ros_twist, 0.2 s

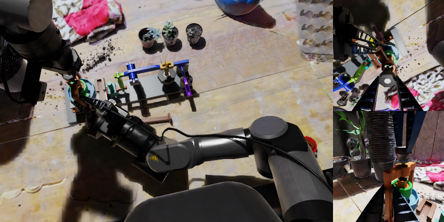R 451 172 121, 69 72 0, 72 -69 0, 14. L 501 175 201, 0 -1 -100, 44 90 -1, 32. Camera 144 -7 841, 30 -6 -95, -21 -98 0

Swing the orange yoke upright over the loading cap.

right_twist: {linear: {x: 0.001, y: -0.002, z: 0.000}, angular: {x: 0.00, y: 0.00, z: 0.00}}
right_gripper: {position: 0.000}
left_twist: {linear: {x: 0.003, y: -0.001, z: -0.024}, angular: {x: 0.00, y: 0.00, z: 0.00}}
left_gripper: {position: 0.000}
